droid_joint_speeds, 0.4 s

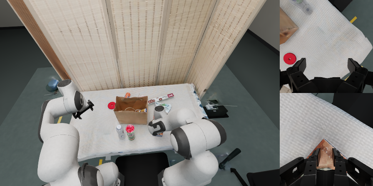R joints 5 5 6 -154 -10 148 123, 357 -184 64, -17 -11 -98, -54 84 0, 26. L joints 19 -26 0 -135 0 108 108, 391 382 373, 0 0 -100, -71 70 0, 85. Camera -55 0 1165, 62 -1 -79, -3 -100 -1

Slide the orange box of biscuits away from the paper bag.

[0.01, -0.09, 0.03, -0.15, 0.01, 0.07, 0.03, 0.70, 0.00, 0.00, 0.00, 0.00, 0.00, 0.00, 0.00, 0.00]
